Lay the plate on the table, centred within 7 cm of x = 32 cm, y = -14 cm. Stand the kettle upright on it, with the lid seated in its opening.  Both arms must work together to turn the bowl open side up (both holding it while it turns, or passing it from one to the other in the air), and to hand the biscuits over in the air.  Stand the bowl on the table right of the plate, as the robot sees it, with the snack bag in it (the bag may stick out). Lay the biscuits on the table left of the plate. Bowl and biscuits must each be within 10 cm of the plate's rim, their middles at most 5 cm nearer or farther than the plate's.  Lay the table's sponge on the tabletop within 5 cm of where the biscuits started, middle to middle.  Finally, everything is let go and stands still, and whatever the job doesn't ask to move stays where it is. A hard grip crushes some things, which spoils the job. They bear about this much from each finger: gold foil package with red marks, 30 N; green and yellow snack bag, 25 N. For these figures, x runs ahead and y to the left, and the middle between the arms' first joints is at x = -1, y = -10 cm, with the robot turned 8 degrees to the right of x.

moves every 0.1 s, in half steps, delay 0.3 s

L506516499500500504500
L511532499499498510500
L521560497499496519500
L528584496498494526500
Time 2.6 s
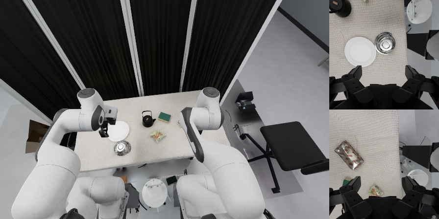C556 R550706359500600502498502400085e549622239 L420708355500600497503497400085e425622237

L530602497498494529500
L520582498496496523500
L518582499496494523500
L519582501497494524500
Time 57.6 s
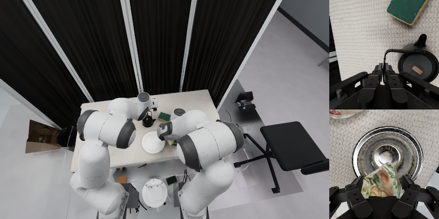C556 R519769367493600494544498410073e538618300 L467762423496595530513530406006e446631319

R512460493486512478500 L499430503
R522462495481516469500 L490426499504496498496
R529466502480518463500 L481424495505490497496
R536474507480520459500 L465430483506484499496
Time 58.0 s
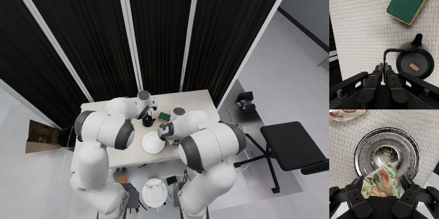C556 R520767367497600493544495410073e540617298 L467759422496596528513528405004e445630317

R540482510479520454500 L454438471506480499496
R543488513478520453500 L453450460506478499496
R544496514477520451500 L456456453506478499496
R546504518476520449500 L463460454506480499496
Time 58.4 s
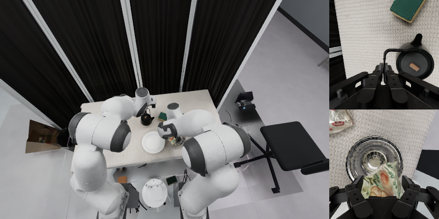C556 R524762364512598482534479408073e542616296 L464752422495596527516527405004e442627313

R547510520475520447500 L469462456506482499496
R539524522480516452500 L472464458506484499496
R531536524483512457500 L476464461508484498496
R522548522487508468500 L480466463508484498496
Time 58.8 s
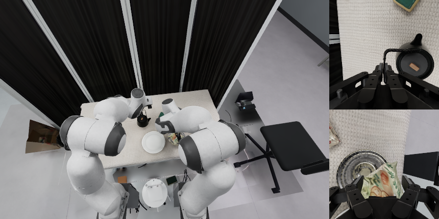C556 R530758363528591469519463409073e538618300 L456749416492596526525527407004e439623308

R513554520492504477500 L485466465508484498496
R509552516496502484500 L489468467508486498496
R503550514497500490500 L492468468508488498496
R499538514499500494500 L492470468508488498496
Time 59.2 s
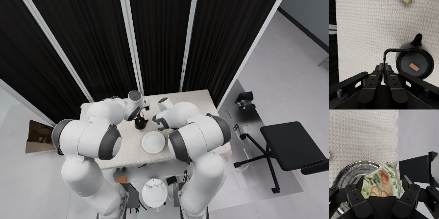C556 R534761363540583460506454411073e531622307 L451748410490596525531527409004e436621304

R494528515 L493470467508488498496
R494520515 L495470466508486498496
R493516513 L497470465508486498496
R493516513500502496506 L499470464507486496496
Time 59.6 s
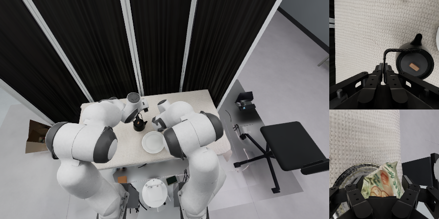C556 R536766364543580459505452412073e527625311 L449748406488596525535527410004e433619301

R493516513500502496506 L500470463507486496496
R489504517500502496506 L501472461508486498496
R484490520 L505472459508486498496
R476464527 L509472454508484498496
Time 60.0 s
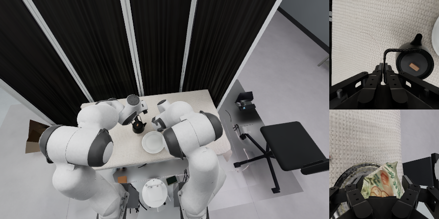C556 R536766364543580459505453412076e526626312 L447747401486596524540527413004e431617297

R469442531 L514472451509484495496
R469428542501498506506 L521474447509482495496
R472424552503492514506 L528474443509482495496
R499440560505484522505 L535474444510482497496
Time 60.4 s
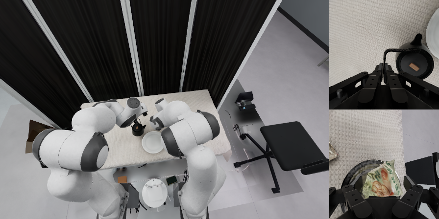C556 R533765368545580460504453412079e525627313 L446747395484596523545528415004e428616294

R526458563505476529500 L542476447510482497496
R539474554505478529500 L540476460510484497496
R554488557507476530500 L543478462510484497496
R561498560507474530500 L547480465510482497496
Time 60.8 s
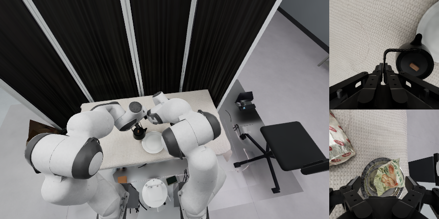C556 R529757377543583464510456411085e526626312 L449747386482596522552528419004e425615289

R552500549508476527500 L544480471510484497496
R552504549508474527500 L553482471510482497496
R553508551508472532500 L560484472510480497496
R544510542507476528500 L557484475510482497496
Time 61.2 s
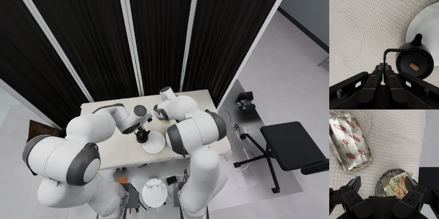C556 R536757388535589472526462411085e530625313 L454747380481596520558528423004e425615286

R550518545507474530500 L565490478508480498496
R551524547509474529500 L569496480507478496496
R545526544508476527500 L566498487507478496496
R538534536506478524500 L556506499507480496496
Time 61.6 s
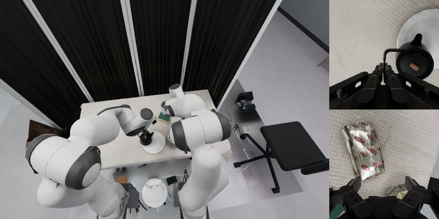C556 R543757398526595480541471414085e534625315 L461748375478596520563529428004e426614286

R526536531507480521500 L545512507507484496496
R518534529506480519500 L536516515505486497496
R514530525504484516500 L532516517505488497496
R512524521505486513500 L532512517507488496496
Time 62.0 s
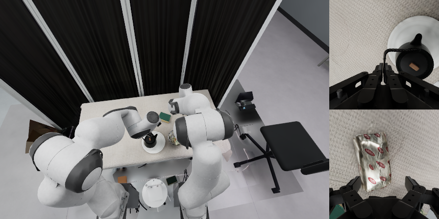C556 R550761404515598487553481417085e537627319 L467749370477596519568529433004e428615286

R508516518503488510500 L532506517506490494496
R506514515504492507500 L530504518506492494496
R501512511503494505500 L528504517508494493496
R500514509503494505500 L528504517508494493496
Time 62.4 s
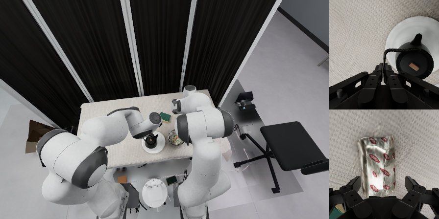C556 R552766407509599490559486421085e539629322 L468752370475595517570530436004e431615288

R501516506501494506500 L528506517508496493496
R503516505501494506500 L528506517508496493496
R506512506502496504500 L528504517508496493496
R507506508 L526502518508496493496
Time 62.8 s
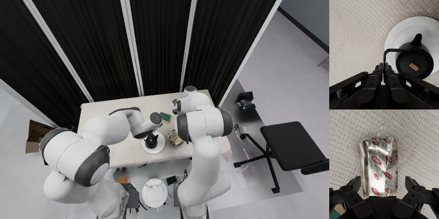C556 R552768408508599490561487422085e539630324 L469753370475595517571530436004e432616289

R504500507 L527498519510496492496
R504498507 L527496519510496492496
R504496507 L527494519510496492496
R503496505 L526494518509496495496
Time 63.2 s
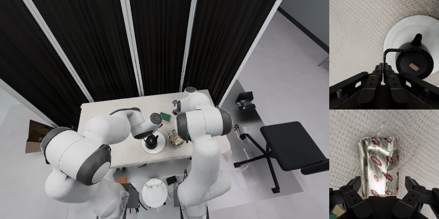C556 R552771408508599490561487422085e539631325 L469754370475595516571529436004e433616290

R503498505 L520496516507496496496
L514498513506498499496
L505500509
L498502505
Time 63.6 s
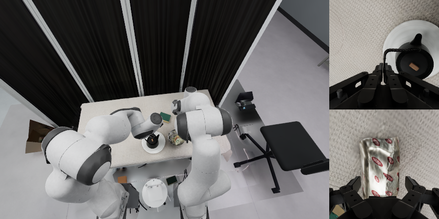C556 R553770408508599491562488422085e539631325 L471754371477596518572529437004e433616290

L495500503
L494500501
L496498500
hold
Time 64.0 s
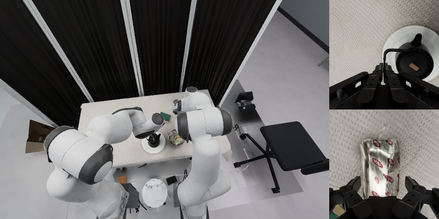C556 R553770409507599491562489423085e539631325 L472754372477595520573530439004e434616291

hold
hold
hold
hold
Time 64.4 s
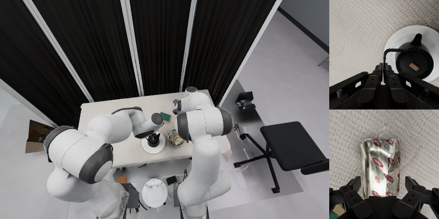C556 R553770409507599491562489423085e539631325 L472754372477595520573530439004e435616291

hold
R501510502 L499508498
R501520506 L501518497
R501528506 L501524497
R501534506 L498530496
R500534504 L498530496
R500528504 L496526497
R500524504 L497518499
R500520504 L497510499
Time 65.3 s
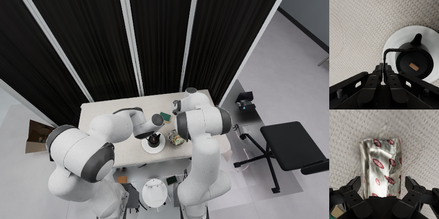C556 R553773409507599492562489422085e539632327 L472756372477595520573531438004e435617292

R500520504 L498506501
R500518504 L498506501
R500514504 L498506501
R500510504 L498506501
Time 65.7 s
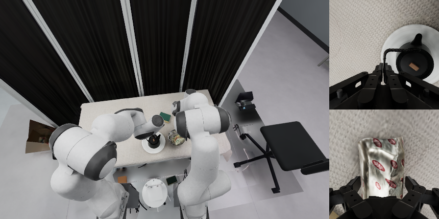C556 R553776409507599491562489422085e539634329 L472758372477595520573530438004e437617294

R500506504 L498506501
R502506504 L498506501
R502504504 L498506501
R501504502 L498504501
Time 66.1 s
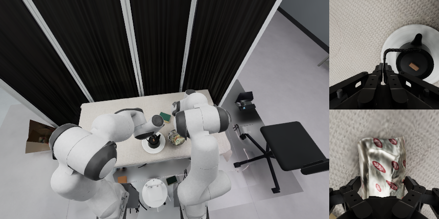C556 R553778409507599491562489422085e539635330 L472758372477595520573530438004e437617294

L498504501
L498504501
hold
hold
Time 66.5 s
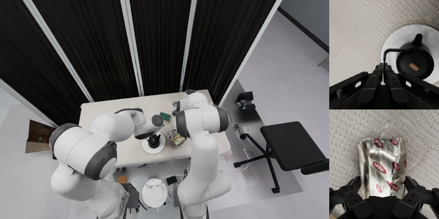C556 R553778409507599491562489423085e539635330 L472758372477595520573530439004e437617294

hold
hold
L499502498500500500522
L499502498500500500522
L499502498500500500522
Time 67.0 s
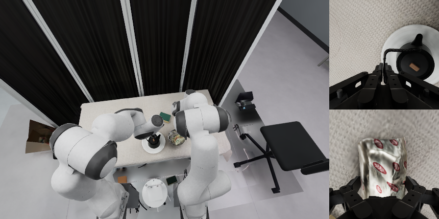C556 R553778410507599491562489423085e539635330 L472758372477595520573530439004e437617294

L502500499500500500510
L502496499
L503494501
L503494501
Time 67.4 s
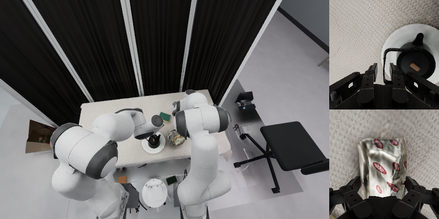C556 R553778410507599491562489423085e539635330 L472759372477595520573530439026e437617295

L503494501
L502494499
L502496499
L499496498
R500502500 L503478494
L507462492
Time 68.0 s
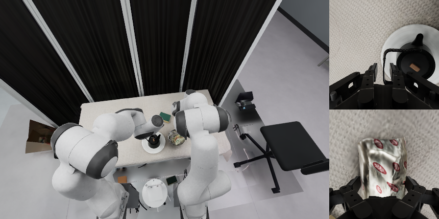C556 R553778410507599491562489423085e539635330 L472759372477595520573530439026e437617294

L513438486497498495500
L513420479495496491500
L506424485487494477500
L494438494482492464500
L480462504479492454500
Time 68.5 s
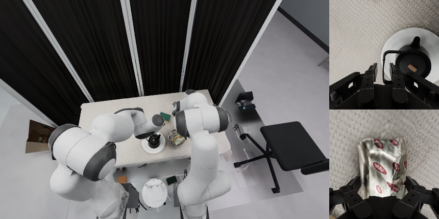C556 R553779410507599491562489423085e539635330 L474756373478595521574530439026e436617292

L467482511479490450500
L466498517480490447540
L470504516481490449540
L477506517483490448540
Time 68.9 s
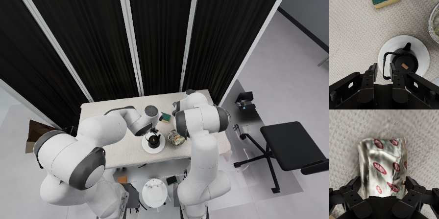C556 R553779410507599491562489423085e539635330 L475746374494599513581512442026e429615287

L487506518484490450532
L492508523484490450521
L494510526481492449510
L496512534481492449500
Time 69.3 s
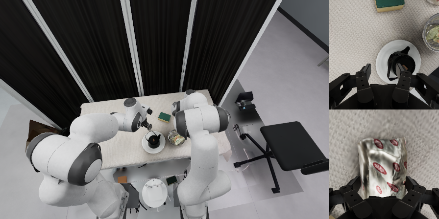C556 R553779410507599491562489423085e539636331 L469746378521598504585484449057e426615288

L494512542481492449500
L491514546484492450500
L490514549484490450500
L489514550485490449500
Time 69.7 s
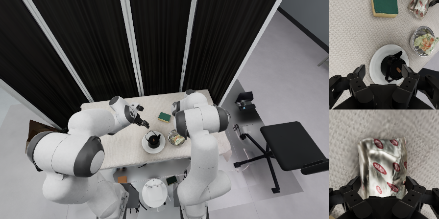C556 R553779410507599491562489423085e539636331 L467746381546589497580457458072e427616292

L491512550486490446500
L491512553488490445500
L489512554489488447500
L490512556489488447500
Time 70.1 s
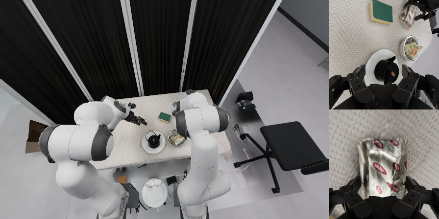C556 R553779410507599491562489423085e539636331 L464747385567574493569434470072e431619302

L491512558491488446500
L492510559491488446500
L493510561492486445500
L495510562492486445500
